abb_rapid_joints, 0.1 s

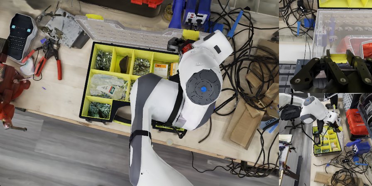R joints 10 4 -9 -111 9 154 -11, 722 18 408, 61 6 -79, -9 100 1, 43. Camera 359 89 1247, 20 5 -98, 23 -97 0
MoveAbsJ [9.8,4.2,-9.1,-111.4,9.5,154.1,-11.5], vmax, fine, tool0;
g_MoveTo 42.6;

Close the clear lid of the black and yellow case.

MoveAbsJ [9.3,-8.9,-8.9,-128.0,3.1,152.5,-7.4], vmax, fine, tool0;
g_MoveTo 2.0;
